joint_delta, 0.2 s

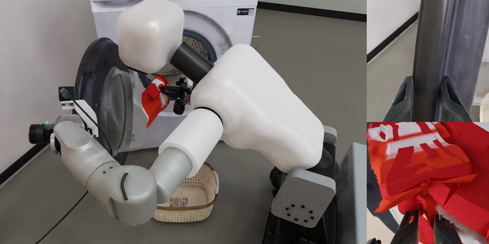R joints -46 -48 33 -32 114 17 -28, 268 -125 497, 89 37 27, 25 9 -96, 10. L joints 13 95 70 -14 -89 -33 19, 305 226 613, 62 -72 -32, -77 -63 -9, 18. Camera -149 579 1028, 32 -69 -65, -91 -42 0

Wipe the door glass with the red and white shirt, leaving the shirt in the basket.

R508545529619454622531490 L500500500500500500500495
